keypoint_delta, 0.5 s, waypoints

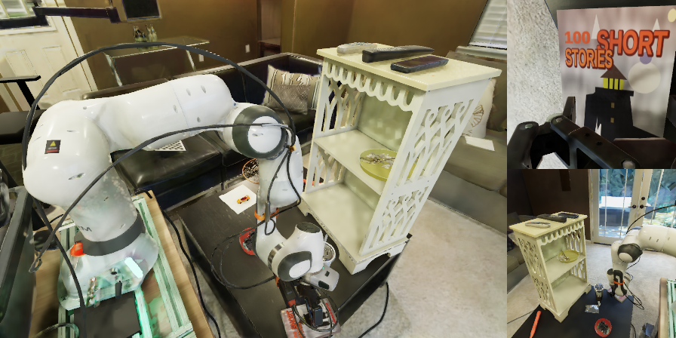R 166 889 378, 5 95 -30, -21 31 93, 83. Camera 912, -1 59 81, 100 2 0

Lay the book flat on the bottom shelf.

R503499495507504509502498500
